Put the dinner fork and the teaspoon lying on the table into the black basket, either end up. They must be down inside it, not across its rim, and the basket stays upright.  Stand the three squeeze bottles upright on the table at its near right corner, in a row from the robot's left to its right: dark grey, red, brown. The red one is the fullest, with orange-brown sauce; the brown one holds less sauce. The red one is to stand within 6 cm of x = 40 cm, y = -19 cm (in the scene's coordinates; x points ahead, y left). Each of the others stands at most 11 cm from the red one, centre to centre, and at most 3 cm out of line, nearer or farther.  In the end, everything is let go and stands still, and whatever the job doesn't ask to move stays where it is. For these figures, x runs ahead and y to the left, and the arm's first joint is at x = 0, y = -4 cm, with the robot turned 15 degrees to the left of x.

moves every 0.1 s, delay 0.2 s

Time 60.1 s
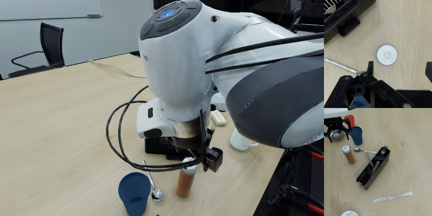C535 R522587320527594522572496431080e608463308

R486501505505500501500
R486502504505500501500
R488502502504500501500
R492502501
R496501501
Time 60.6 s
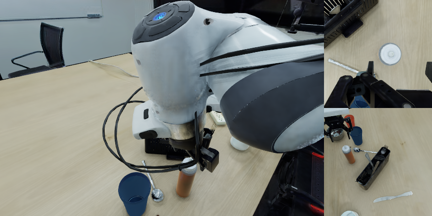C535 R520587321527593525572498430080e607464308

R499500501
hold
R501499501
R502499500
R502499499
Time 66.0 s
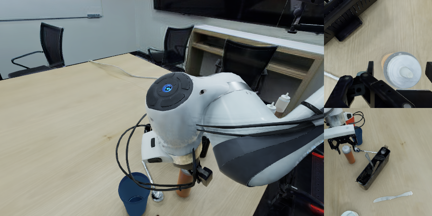C535 R523608326526593527572500430078e600472308

R501499500500500499460
R502499500500500499460
R502499500500500499460
R502499500500500499460
R502499500500500499460
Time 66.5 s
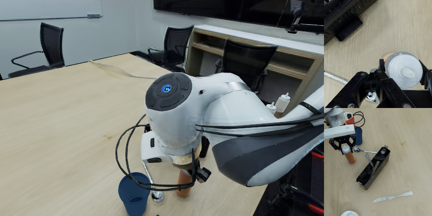C535 R523608326526593527572500430049e600472308

hold
hold
hold
hold
hold
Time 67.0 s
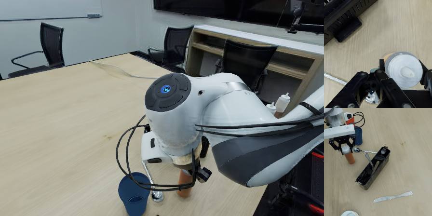C535 R524608326527592527571500430049e600471308

R503478502500501500490
R507457504500503500490
R521445511500508501490
R535437517499513502490
R547446520499515502490
R555458520499515502490
R557469517498515502490
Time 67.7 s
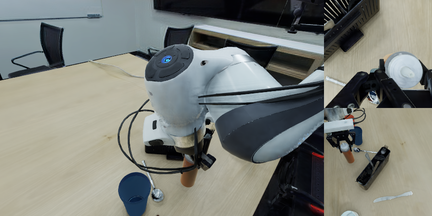C535 R527596330529592526567500426049e605466310

R557476514498514502490
R556479513498514502490
R554480513498514502490
R554481513498514503490
R554482513498514503490
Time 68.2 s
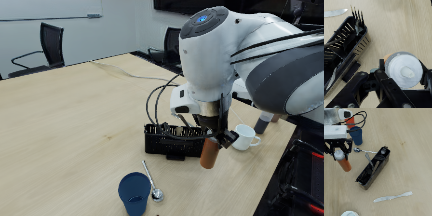C535 R543586339534591522554500416049e618455314

R554483513498513503490
R553485513498513503490
R553486513498512504490
R552487513498512504490
R552488513498511504490
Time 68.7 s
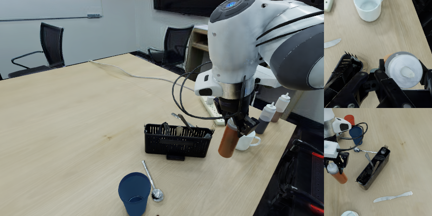C535 R560582346537591517542500409049e629449317

R552489514499511504490
R551491515499510504490
R551492516500509505490
R551493516500509505490
R549494515501508505490
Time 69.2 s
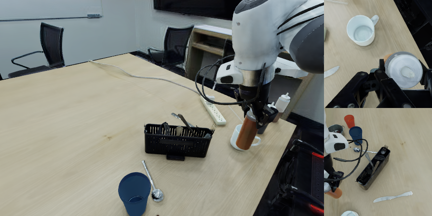C535 R577579354540591511529498404049e642444320

R548495515500508505490
R547496515500507506490
R546498515500507506490
R546499515500507506490
R546500515500506506490
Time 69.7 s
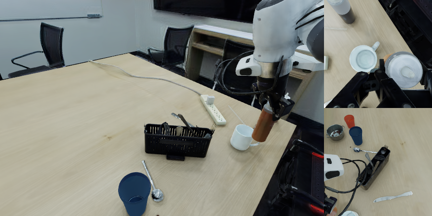C535 R594577362542591507520499402049e654442321

R544501515500506506490
R543502515500505506490
R542503515500504507490
R541504515500503507490
R540505516499502507490
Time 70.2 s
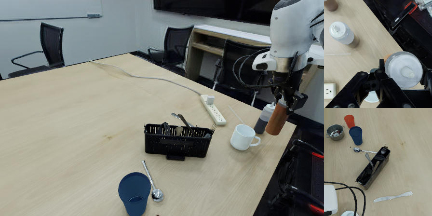C535 R612577370543590505511500401049e665442321

R539506516499501507490
R538506516499500507490
R536508518499500507490
R535509519499499507490
R533510520499498506490
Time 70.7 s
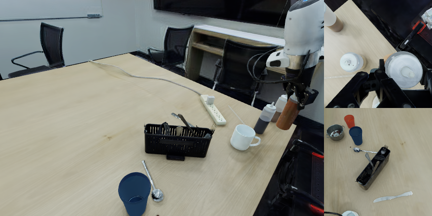C535 R628578379543590503506500400049e672442319

R531511522499496506490
R529513524499495506490
R526515526499494506490
R521519531499491505490
R515522535499487505490
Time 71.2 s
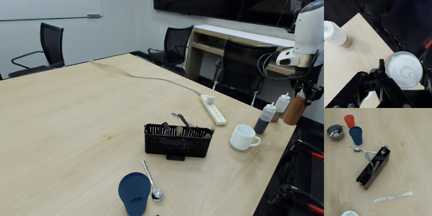C535 R643580389542591503507500400049e675442319

R510523539500485504490
R502526542500483503490
R495529544500481502490
R490531543500480501490
R488535537500482501490
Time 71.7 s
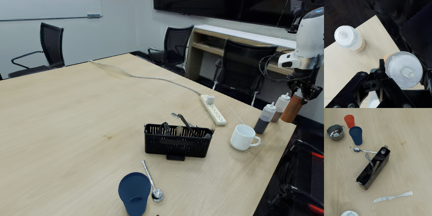C535 R649586401538592508521500402049e669442325

R487536530500485501490
R488535524500488501490
R488530519500491502490
R488525515500493502490
R489516511500495503490
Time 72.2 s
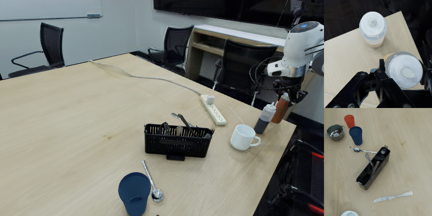C535 R647597412537592514539499408049e651446337

R490513507501497503490
R491511504501498504490
R492511502501499504490
R492510502501499504490
R492510502501500504490
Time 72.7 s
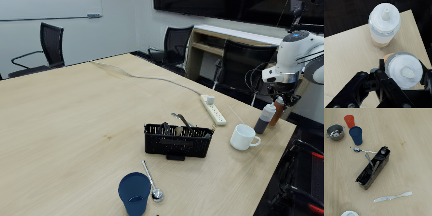C535 R646604415537591516543498410049e642450343

R492510502501500504490
R492509502501501505490
R492506501501501505490
R493503501501502505490
R493501501501501505490
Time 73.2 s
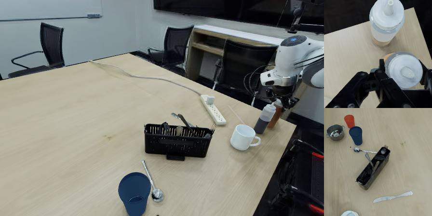C535 R646607415537591516545497411049e639452345

R492500501501501505490
R492500501501501505490
R494500500501501504490
R497500498
R499500497
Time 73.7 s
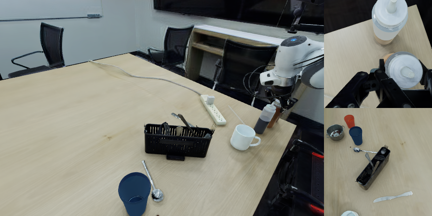C535 R645608416535592516544499410049e638452346

R500500496
R501500497
R501500498
hold
hold
